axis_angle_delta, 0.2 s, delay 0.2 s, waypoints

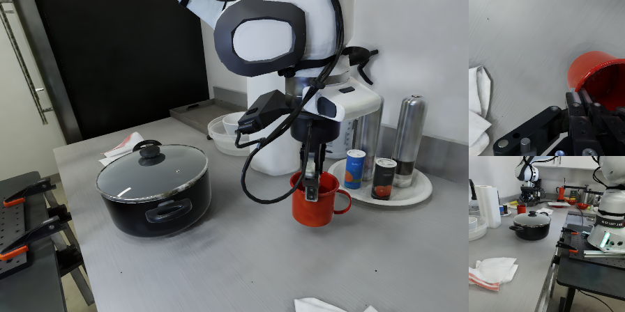R 593 -413 110, 3 2 -100, 83 56 4, 4. Camera 262 -668 396, 50 74 -44, 80 -59 -9

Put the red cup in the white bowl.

position: -0.6 0.3 0.7; rotation: -0.44 0.53 -0.73 0.5; gripper: 0.0
